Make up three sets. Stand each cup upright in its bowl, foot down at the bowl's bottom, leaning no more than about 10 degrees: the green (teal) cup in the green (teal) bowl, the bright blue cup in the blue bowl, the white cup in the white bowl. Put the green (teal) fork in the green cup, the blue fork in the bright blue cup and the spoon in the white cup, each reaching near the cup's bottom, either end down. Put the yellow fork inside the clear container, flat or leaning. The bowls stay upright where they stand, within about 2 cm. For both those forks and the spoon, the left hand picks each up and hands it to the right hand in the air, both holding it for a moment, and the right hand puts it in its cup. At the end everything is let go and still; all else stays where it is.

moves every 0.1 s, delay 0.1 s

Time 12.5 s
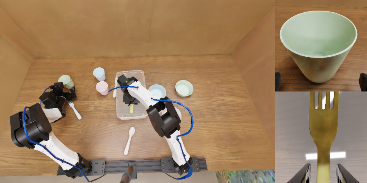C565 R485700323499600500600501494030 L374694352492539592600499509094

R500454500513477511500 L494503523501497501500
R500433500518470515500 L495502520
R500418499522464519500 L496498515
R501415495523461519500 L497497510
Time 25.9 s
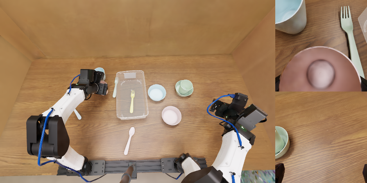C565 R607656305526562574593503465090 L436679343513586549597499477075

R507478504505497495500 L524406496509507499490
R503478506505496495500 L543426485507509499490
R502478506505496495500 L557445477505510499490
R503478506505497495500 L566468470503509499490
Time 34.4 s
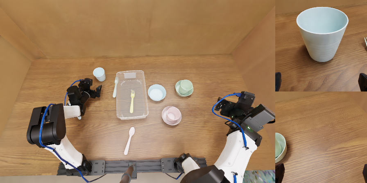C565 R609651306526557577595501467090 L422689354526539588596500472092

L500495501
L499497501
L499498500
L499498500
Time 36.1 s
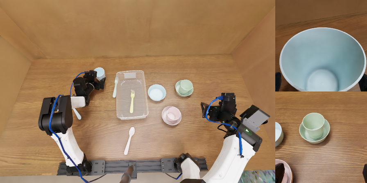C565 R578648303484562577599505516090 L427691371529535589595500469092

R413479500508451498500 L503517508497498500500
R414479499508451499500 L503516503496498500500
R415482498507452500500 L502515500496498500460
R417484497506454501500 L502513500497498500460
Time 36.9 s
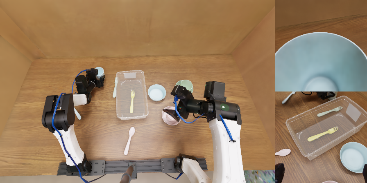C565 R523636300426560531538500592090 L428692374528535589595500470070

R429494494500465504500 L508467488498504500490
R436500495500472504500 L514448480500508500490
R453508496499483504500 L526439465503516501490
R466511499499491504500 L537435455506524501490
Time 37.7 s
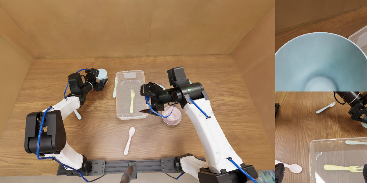C565 R498635300419558506504494600090 L442672352554542573582495443070

R495512495493499501500 L554464432508537500490
R495512495493499501500 L553467431508537499490
R496510497495499501500 L552473429509536499490
R497506498496499501500 L551477428509536498490
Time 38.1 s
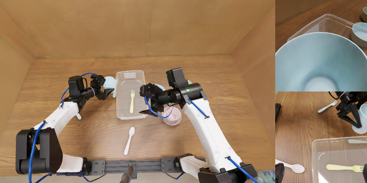C565 R497637299419558504503498600090 L458664332575543550558493419070

R498503499 L550482429509535498490
R498501499 L548485430509534497490
L542488436509531496490
L536489443509527496490
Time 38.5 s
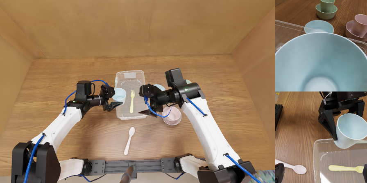C565 R497638299418558502503500600090 L474662312588542523528493404070

L526490456508521496490
L519490465507516496490
L510491477506511496490
L505492483504507496490
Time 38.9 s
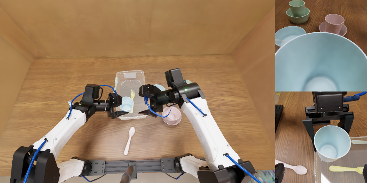C565 R497637299418557502503500600090 L481661302591541509512496401070

L502493488504505496490
L501493489503504496490
L501493489503504497490
L501493489503504497490
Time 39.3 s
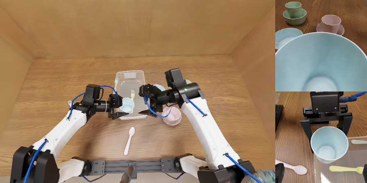C565 R497638299418557502503500600090 L481661301591540508510497401070

L501494491502503497490
L501496494501502498490
L500499497
hold
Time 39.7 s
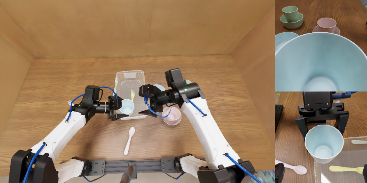C565 R497638299418557502503500600091 L482659299592538507508499400070

hold
hold
hold
R491508500
R482516501
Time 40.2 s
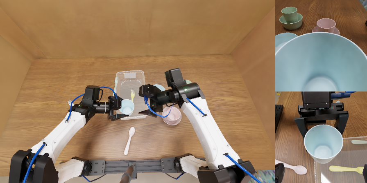C565 R496638299418557502502499600091 L482659299592538506507499400070

R473523500
R471527501498502499500
R475524501497503498500
R481521502496504497500
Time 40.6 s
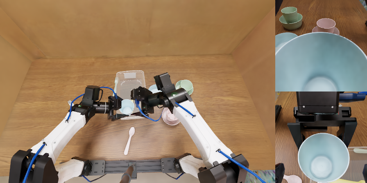C565 R485646299416555500498497600091 L482659299592538506507499400070

R487515503497505497500
R490512504498505497500
R495508504498504498500
R499506504499503498500
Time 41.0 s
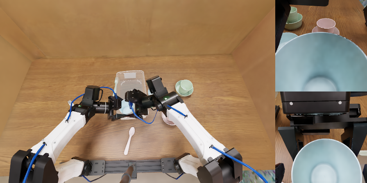C565 R480649298417556500500500600091 L482659299592538506507499400070

R501503504500503498500
R501502504501502498500
R501501504
R501501504
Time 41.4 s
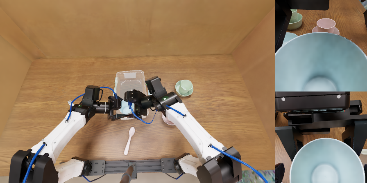C565 R480650298417556500501501600091 L482659299592538506507499400070

R501500504
R500500503
R500499502
R500498502
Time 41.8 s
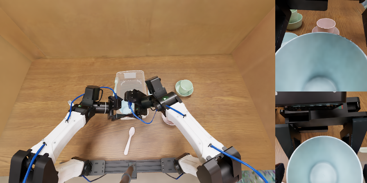C565 R481651299418558502502501600091 L482659299592538506507499400070

R500498501
R499498501
R499497501
R499498501
R499497501
R500497501
R498497501
R496497501
R496497501501500501460
R497497501501500501460
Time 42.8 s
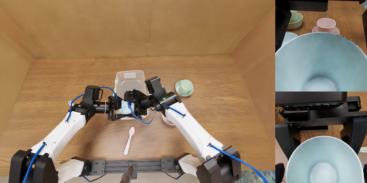C565 R480651299418558501502501600076 L482659299592538506507499400070

R499497501500500501460
R499497501500501500460
R499497501500500501460
R499497501
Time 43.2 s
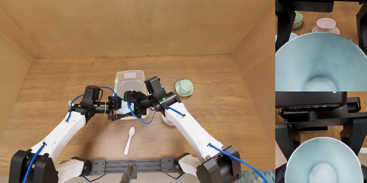C565 R480651299418558501502501600076 L482659299592538506508499400070

R499497501
R499497501
R499497501
R499497501 L500500500500500500517
R499497501 L500500500500500500517
R499497501 L500500500500500500515
hold
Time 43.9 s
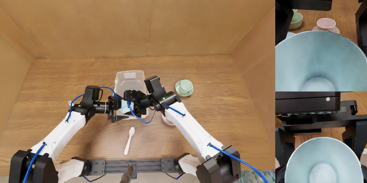C565 R480650300418557502503500600076 L482659299592538507508499400086

R501501498
R500501498
R500501498 L488495499
R501501498 L475490498
R514501498 L460485510500495500500
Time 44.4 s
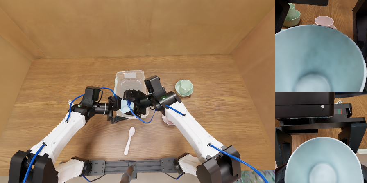C565 R480650300418557502503501600076 L478661296591541504509490401086

R529502499501500499490 L453480522501490501500
R546501510501507499490 L460490537495482503500
R556498520504512500490 L470504546488476506500
R558497533504522501490 L475518550478471508500
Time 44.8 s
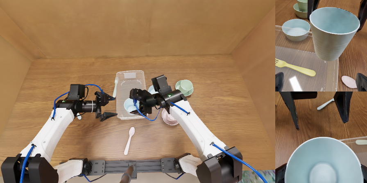C565 R492650304419558508511502599076 L465657305588544518526488404086

R556500542502528501490 L474525552470466508500
R554502548499533500490 L471526554467462508500
R556505550496537500490 L470526555467460509500
R556515550494542500490 L469526556468459509460
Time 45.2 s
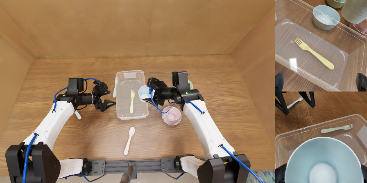C565 R509647322424554537540495591076 L458663320575559530556467424086

R557525550492545500490 L468527556469459510460
R547550537489545501490 L468528553469460510478
R539571528489545502490 L468528552470460510500
R528586512486535502490 L476533548475465509500
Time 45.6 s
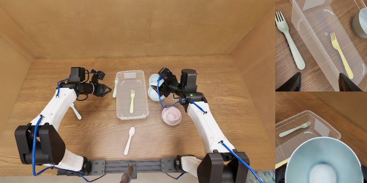C565 R522653338443549566573493568076 L449670336555576534582456464044

R521586503486526501490 L485537544480470508500
R514568498489517499490 L496537530486480506500
R511553496492511499490 L503533519492488504500
R509538496495508498490 L503520511496493502500
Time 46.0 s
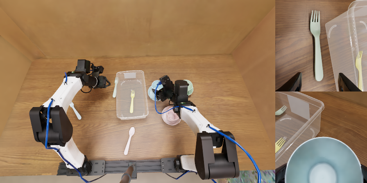C565 R525675339454554571584500555076 L446680346542585531590458491044

R508533495496506498490 L502511509498496501500
R507525494496505498490 L501508507499497501500
R506519493496504498490 L501507507
R505513494496504498490 L501507506
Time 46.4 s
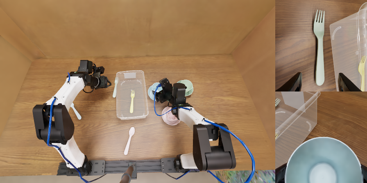C565 R526680339456555571585500553076 L447681347541585532591458494044

R505511495497504498490 L502507506
R505511495497504498490 L502506505
R505511495497504498490 L501504504
R504509495498503499490 L500501502
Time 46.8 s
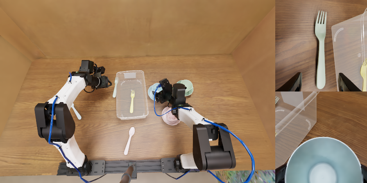C565 R526681339457556571586500552076 L447683348540586531591459495044

R503506497
R502503499
R501502499
R501502499
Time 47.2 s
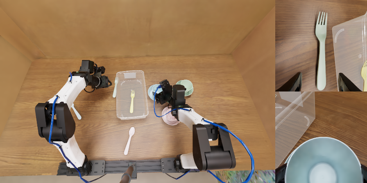C565 R527682338458556571586500551076 L447683348540586532591459495044

R500502499
R500502499
R500502499
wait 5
R500502499499500500516 L505510503
R500501499499500500516 L509520507
R500501499499500500514 L513533507498499500500
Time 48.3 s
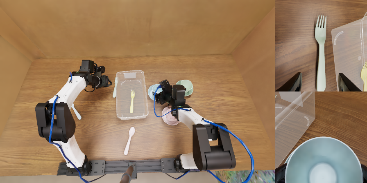C565 R527683338459557571587500550090 L448684351541585535591459493044

R500498501 L515541505496498500500
R504485495 L512537502496498500500
R508474488 L509532499495498501500
R510448481504499501500 L505526497495498501500
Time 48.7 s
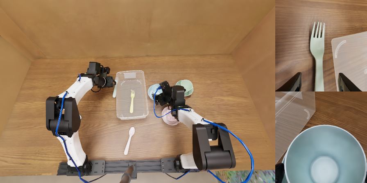C565 R527685334459562567587503550090 L453694354541584535591459493044

R511426477508498501500 L504523498496498501500
R502414476509495503500 L502519498497498500500
R492407480510493505500 L500516497
R485400484511492506500 L499513495
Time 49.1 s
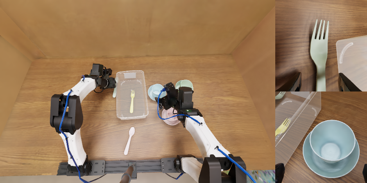C565 R529667323458564565587506550090 L454698355540585534591459495044

R482399482511492507500 L499511494497500501500
R479402476510492508500 L499510493497500501500
R475406470509492509500 L499510493497500501500
R469416459508491509460 L499510493497500501500
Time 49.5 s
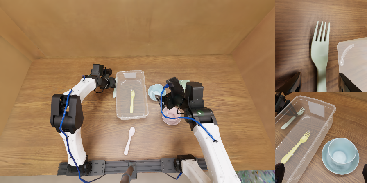C565 R525642315452561563583510554090 L454698356540585535591459495044

R466425450508492510460 L499510493497500501500
R463446440507493510471 L499509493497500501460
R463462436506495510488 L499509493497500500460
R468480450504498508494 L500507495498500500481
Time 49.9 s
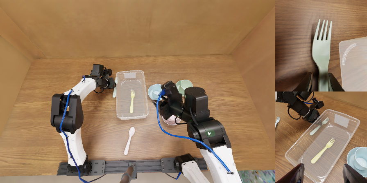C565 R510625296439552559574513566040 L455699355541584534591458494008

R475498468500502506500 L498508494497499501493
R484508494498506503500 L498508494498499501493
R490509510499507502500 L498508495498499501494
R497502512501507501500 L493496490
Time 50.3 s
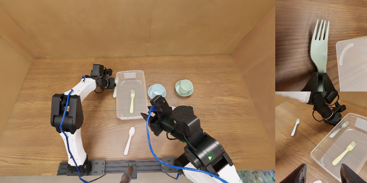C565 R501626288435549558572516567040 L455699355541584534591458494007

R500500507501504500500 L487485486497500501494
R502496503502503501500 L482465478501501501494
R502494502502502502500 L480446476506502500494
R501494501 L481425478517505499494
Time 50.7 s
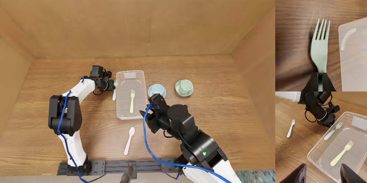C565 R501628289437551559574517565040 L452697346540588527591459497007

R501493501502501502500 L486407483528508497494
R501495500 L495401479533512495494
R501496500 L501404475534514494494
R501497500 L510413468535516494494
